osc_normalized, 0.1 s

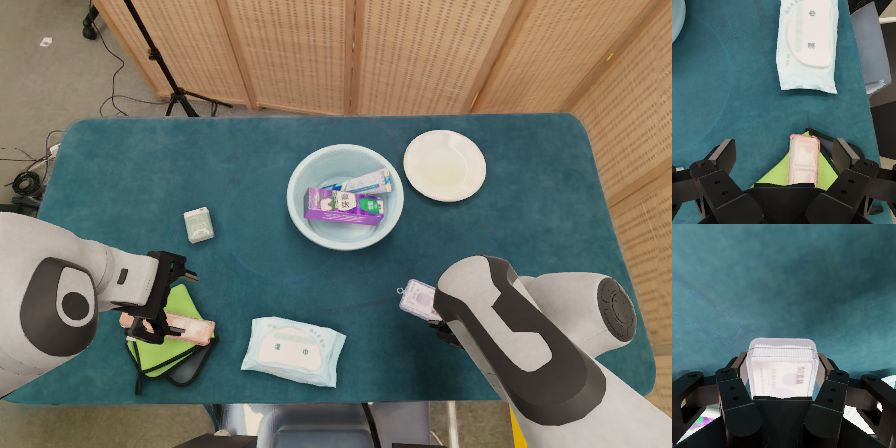R 357 -217 128, 14 34 -93, -93 37 -1, 57. L 334 247 168, -3 -36 -93, -100 8 0, 85. Camera 226 -29 856, 37 2 -93, 5 -100 0

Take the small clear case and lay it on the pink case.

[0.003, 0.091, 0.016, 0.004, -0.001, 0.049, 0.60, 0.007, -0.090, 0.020, -0.004, -0.004, 0.012, -1.00]
